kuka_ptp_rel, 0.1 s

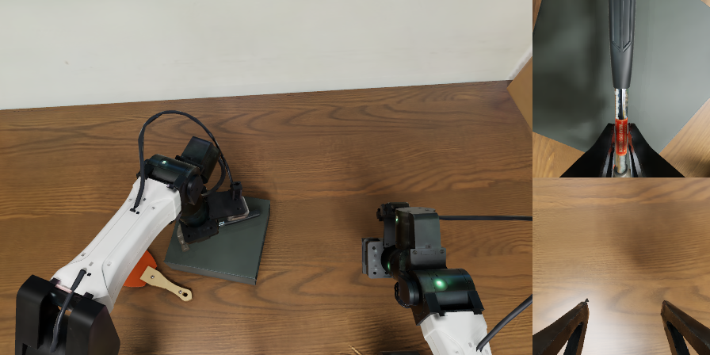R joints -1 53 44 -50 0 -1, 237 -257 156, 49 -2 -87, -3 -100 0, 60. L joints -25 103 86 -68 5 51, 313 97 131, 2 -9 -100, -97 -26 1, 9. Camera 42 -17 870, 46 -3 -89, -7 -100 0

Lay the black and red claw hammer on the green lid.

L: PTP_REL {A1 0.08, A2 0.04, A3 -1.02, A4 1.31, A5 -0.02, A6 0.09}
L: GRIP(0.0)
